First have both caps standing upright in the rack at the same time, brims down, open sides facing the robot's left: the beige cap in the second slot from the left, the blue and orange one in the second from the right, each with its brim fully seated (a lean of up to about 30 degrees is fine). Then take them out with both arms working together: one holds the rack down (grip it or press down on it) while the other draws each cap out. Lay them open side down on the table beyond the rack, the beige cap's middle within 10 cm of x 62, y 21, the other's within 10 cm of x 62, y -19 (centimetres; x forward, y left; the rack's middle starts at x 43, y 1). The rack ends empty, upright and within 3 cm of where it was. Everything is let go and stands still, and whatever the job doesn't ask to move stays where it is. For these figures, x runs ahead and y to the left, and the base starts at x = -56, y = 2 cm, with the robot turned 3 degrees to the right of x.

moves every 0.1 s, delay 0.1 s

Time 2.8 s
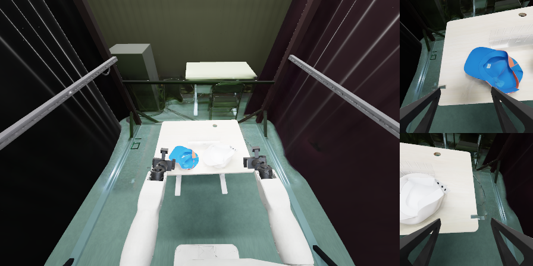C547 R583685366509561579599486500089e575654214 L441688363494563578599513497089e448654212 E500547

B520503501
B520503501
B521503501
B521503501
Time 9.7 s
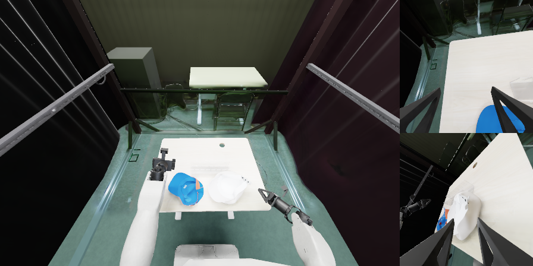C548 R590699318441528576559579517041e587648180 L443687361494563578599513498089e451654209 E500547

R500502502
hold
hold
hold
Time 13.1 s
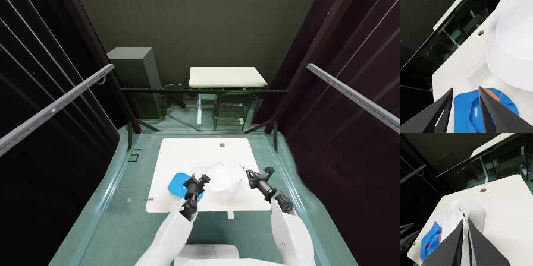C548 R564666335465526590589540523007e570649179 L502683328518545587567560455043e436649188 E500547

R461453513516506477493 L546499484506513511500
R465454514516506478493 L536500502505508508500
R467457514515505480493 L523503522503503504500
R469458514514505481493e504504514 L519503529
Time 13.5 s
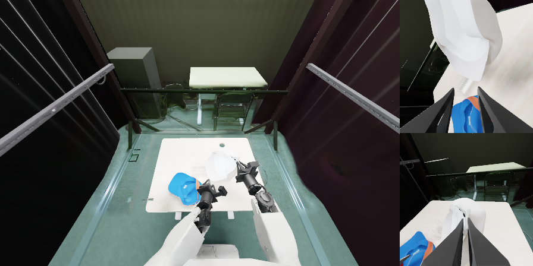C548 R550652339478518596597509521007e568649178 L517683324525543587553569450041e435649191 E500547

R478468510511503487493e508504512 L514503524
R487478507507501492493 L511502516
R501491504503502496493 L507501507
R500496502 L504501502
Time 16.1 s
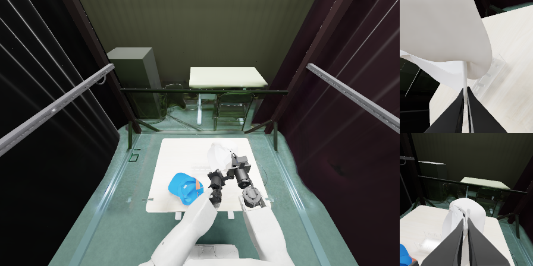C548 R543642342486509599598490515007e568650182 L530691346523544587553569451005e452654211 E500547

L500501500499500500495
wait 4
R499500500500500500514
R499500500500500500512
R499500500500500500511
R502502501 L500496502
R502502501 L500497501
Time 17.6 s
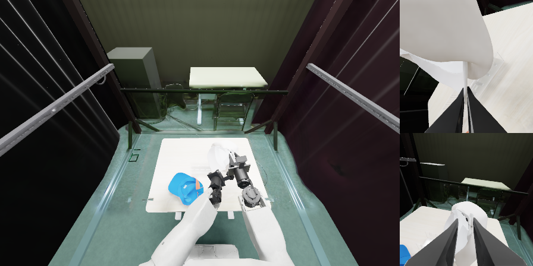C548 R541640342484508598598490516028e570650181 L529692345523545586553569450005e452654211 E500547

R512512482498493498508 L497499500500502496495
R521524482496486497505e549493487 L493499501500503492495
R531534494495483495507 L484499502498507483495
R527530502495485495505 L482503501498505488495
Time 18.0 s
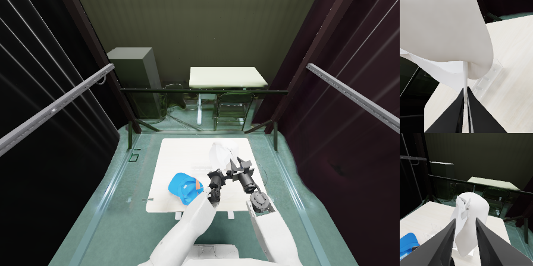C548 R545645337472511595595490529036e578649178 L531689346532541585557564448005e450654211 E500547

R523532509495483495500 L478503500497507486495
R518522509497485496500 L488502499498505490495
R522528511496483495500 L485499499498509482495
R522524510497486496500 L487500501499505488495
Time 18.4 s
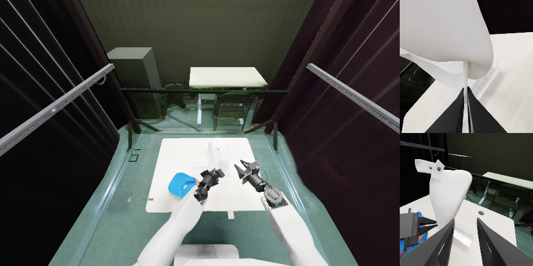C548 R554658339449519584584488553039e599647186 L525689346550534580564548440005e443653209 E500547

R524530512496481495500 L478501502497508482495
R520522510497485496500 L485503501498505489495
R520527512495481494500 L481501500498507484495
R516519510497484496500 L486502500498505490495
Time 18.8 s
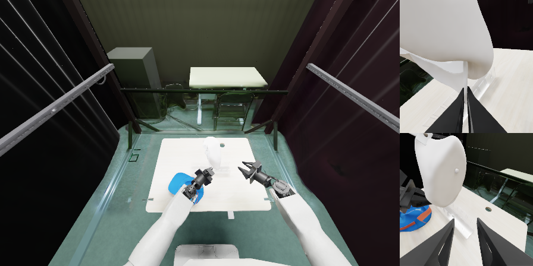C548 R560669341432527568567487573039e612644198 L518688347563524574566533433005e438652209 E500547

R514524510496482495500 L482502501497508484495
R515516510497485496500 L486503501498505490495
R512522509495482496500 L480505502499503492495
R515518510497484496500 L487502503500501497495
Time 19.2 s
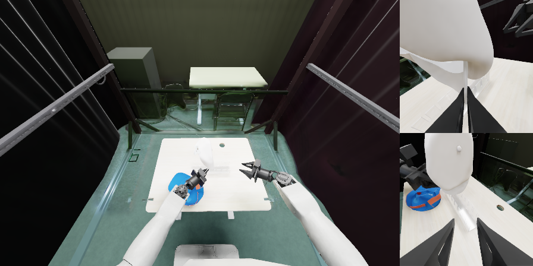C548 R563678342418535546546490588039e620641212 L513689346571516569566521427005e436651210 E500547

R514520512497483496500 L484503502499503494495
R515518511496483496500 L489503502499502496495
R511520512496483496500 L484505502
R510518514497485496500 L488504502
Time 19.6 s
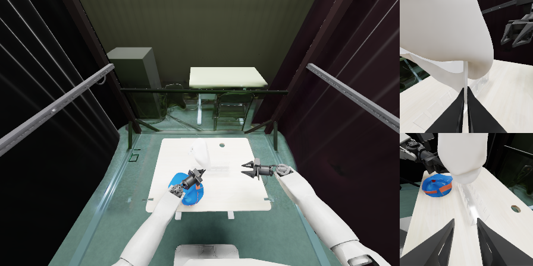C548 R566688344411541522521495598039e622638228 L509690346573512567565516426005e434651211 E500547

R508519514497486497500 L485506501
R507519513497486497500 L490505500
R496525516498489498500 L491504500
R487529520499493499500 L490505500
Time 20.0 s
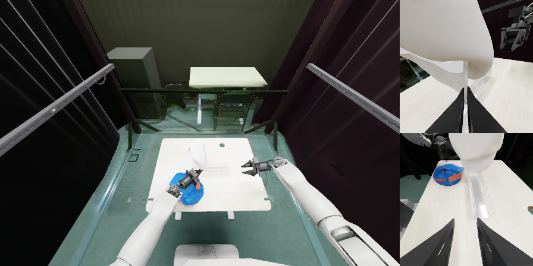C548 R569697347411546502501499600039e617636244 L505692346573512567565517426005e432650211 E500547

R478530521 L493503500
R474529518 L495502500
R480521514 L498501500
R487515509
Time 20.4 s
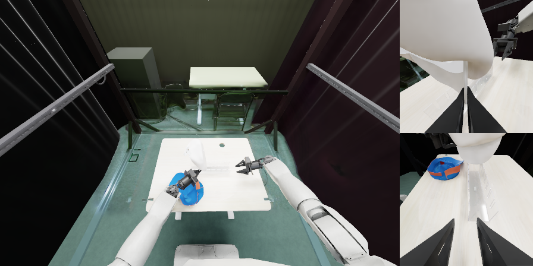C548 R561709353411546499498499600039e607636256 L503693346573512567565517426005e432650211 E500547

R494505506
R501501504
R502500502
R502500501
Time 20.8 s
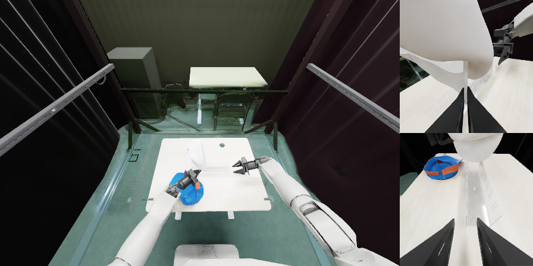C548 R558711354411546499498499600039e603636259 L503693346573512567565517426005e432650211 E500547

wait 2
L498503501
L497505501
L497505501
L497505502
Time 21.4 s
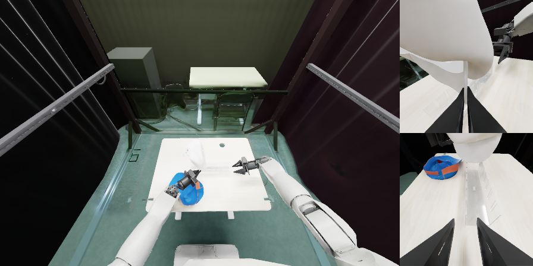C548 R559711354411546499498499600039e603636259 L502695346573513567565516426005e432650211 E500547

L498504503
L497504504
L496504503
L495505503
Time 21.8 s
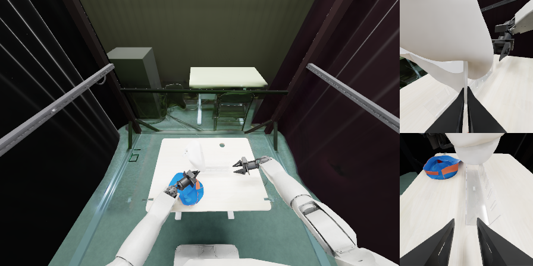C548 R559711354411546499498499600039e603636259 L501696346574512567565517426005e432650212 E500547

L497503502
L496503502
L494503502
L492504502
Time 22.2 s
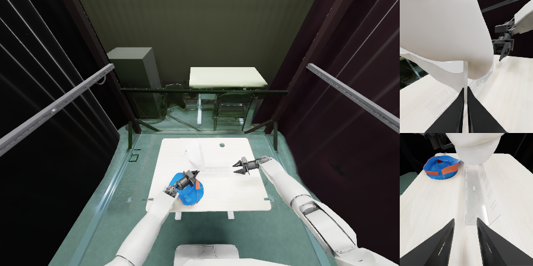C548 R559711354411546499498499600039e603636259 L500696347574511566564517425005e432650212 E500547

L492504501
L493505501
L494505501
L500503500
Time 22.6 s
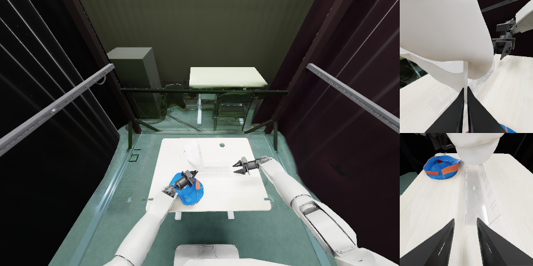C548 R559711354411546499498499600039e603636259 L498698347574512567565517426005e431650212 E500547

L505501501
L508501501
L508502501
L506504501
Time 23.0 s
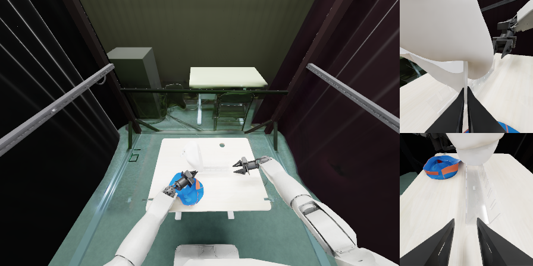C548 R559711354411546499498499600039e603636259 L498699347573512567565516426005e432650212 E500547

L503506500
L502504500
L502505500
L502506500
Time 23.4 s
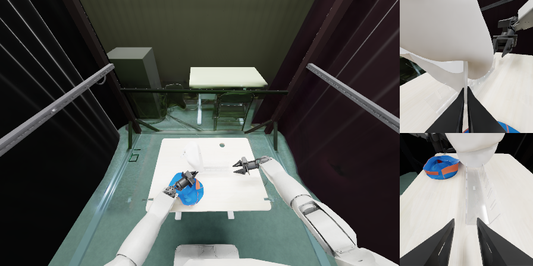C548 R559711354411546499498499600039e603636259 L498701347573512567565516426005e433650213 E500547

L502505501
L502506500
L502507500
L502507500
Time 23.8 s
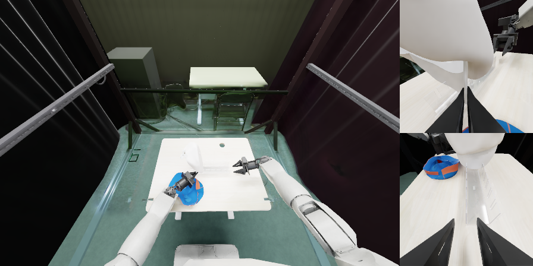C548 R559711354411546499498499600039e603636259 L498703347573512567566517426005e433650214 E500547

L503507500
L503507500
L503506501
L503506501
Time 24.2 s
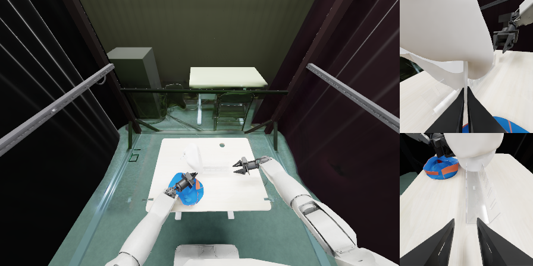C548 R559711354411546499498499600039e603636259 L498705347573512567566516426005e434651214 E500547

L502507500
L503506500
L503505500
L503504499
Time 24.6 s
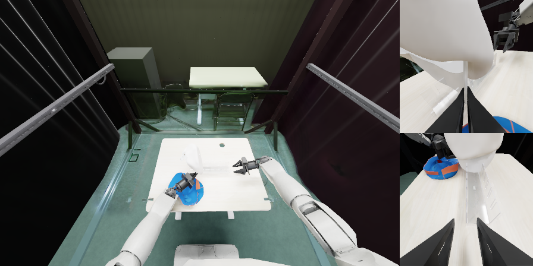C548 R559711354411546499498499600039e603636259 L498706348573511568566517427005e435651215 E500547

L503503499
L503504498
L503504498
L502503499
L502503499
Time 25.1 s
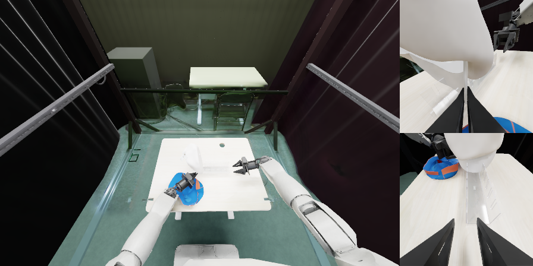C548 R559711354411546499498499600039e603636259 L498706348573511568566517427005e435651216 E500547

L501503499
L501503498
L500502499
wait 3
L500500500500500501515
L500500500500500501515
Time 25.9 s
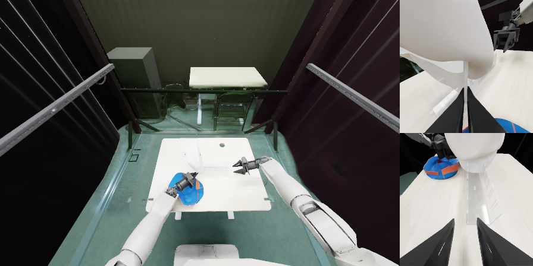C548 R559711354411546499498499600039e603636259 L498707348573512567565517426006e435651216 E500547

L500500500501500500513
L499496501
L498497502
L499497501
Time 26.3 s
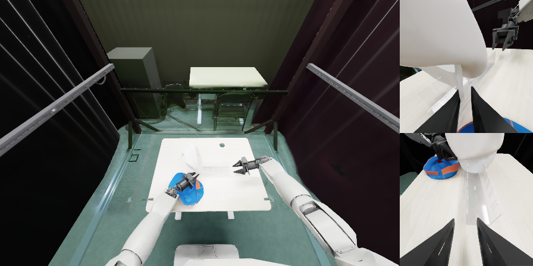C548 R559711354411546499498499600039e603636259 L499707348573512567565518426018e435651216 E500547

hold
L499499500500500500511
L498500498500499500511
L490498491500499500507
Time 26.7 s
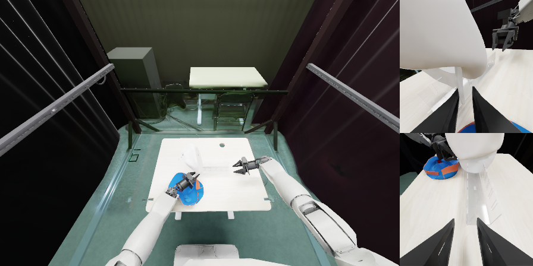C548 R559711354411546499498499600039e603636259 L499707348573512567565518426028e434651215 E500547

L483498484
L469496473501501504500
L460494466502502509500
L456489463504504517505
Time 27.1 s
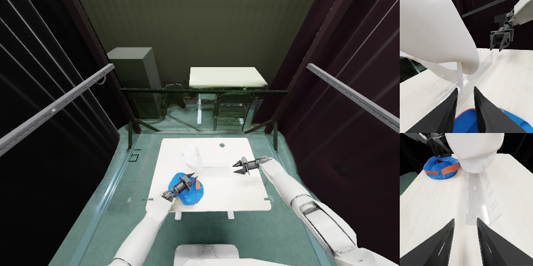C548 R559711354411546499498499600039e603636259 L491703339574513566563522426028e427648208 E500547

L470493476503503514505
L473489477505505516500
L483492486504503511500
L479485481506505517500
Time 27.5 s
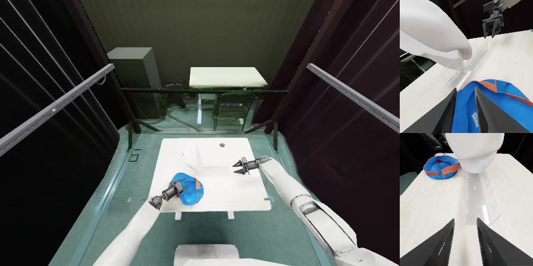C548 R559711354411546499498499600039e603636259 L481699330574524563552539424032e413642198 E500547

L476493483504503516500
L474487474506506520500
L476490481505504517500
L471493475507507523500
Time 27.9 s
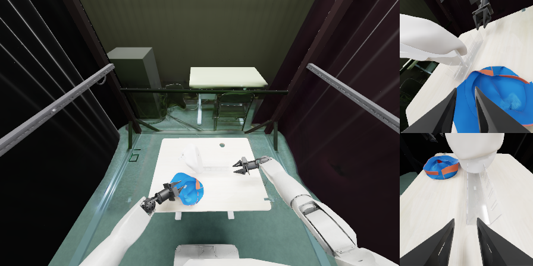C548 R559711354411546499498499600039e603636259 L473696324569536562539553425032e403635193 E500547

L463500469509508529500
L457510463511510535500
L452522460511509538500
L463530470508507531500
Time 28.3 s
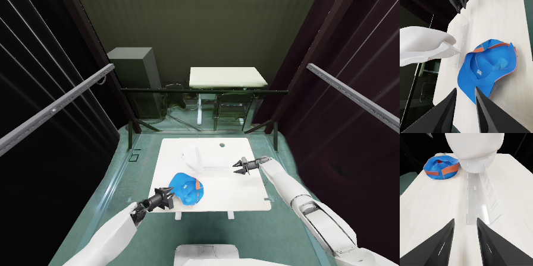C548 R559711354411546499498499600039e603636259 L456698312553557563498575434032e389623187 E500547

L477531478506506523500
L497528494503504512500
L502522510502501506500
L506514517
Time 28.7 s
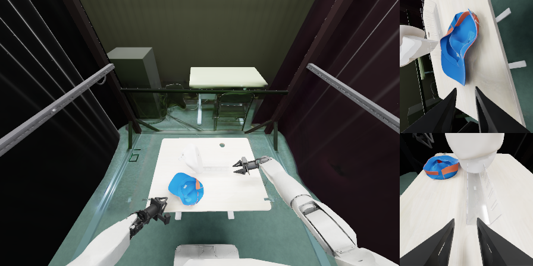C548 R559711354411546499498499600039e603636259 L452711305544565562478574437032e386619186 E500547

L506508515
L504504508
L501502502
hold
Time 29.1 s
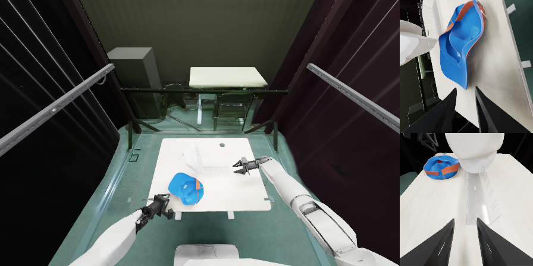C548 R559711354411546499498499600039e603636259 L453712310544564563479576438032e390624189 E500547

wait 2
L503504504500500500493
L506508507500499501493
L512514513500498501494
L518515519
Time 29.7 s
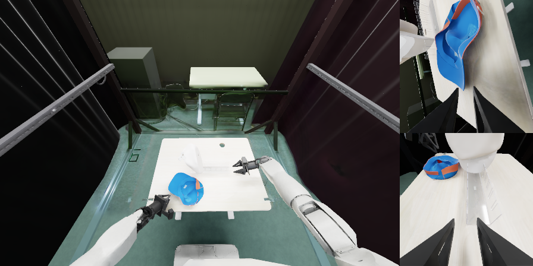C548 R559711354411546499498499600039e603636259 L454716311542565563478575437025e392626190 E500547

L517514520
L512512519
L508509514
L505507510
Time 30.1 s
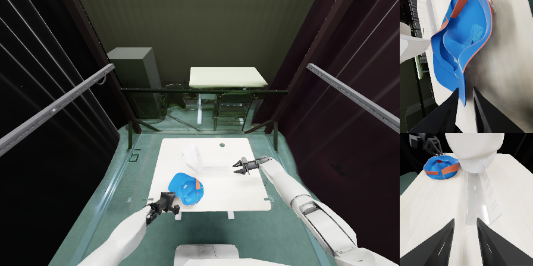C548 R559711354411546499498499600039e603636259 L459721317542565564479575437025e398632194 E500547

L504503505500499500475
L502501502500499500475
L502500500500500500488
L500502499499500500495
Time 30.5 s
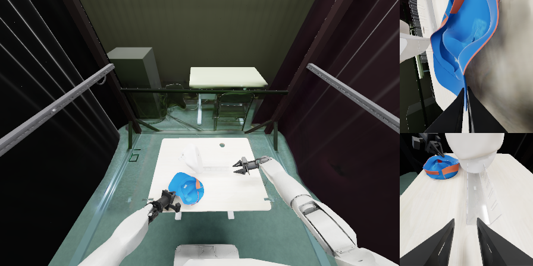C548 R559711354411546499498499600039e603636259 L460721319541564565479576438006e399633196 E500547

L500502499499500500495
L500503498499500500495
L500503498
L500502499
L500502499
L500502499
L500502498
L500502499
L500502499
hold
L500498493
L499495488
L501487475
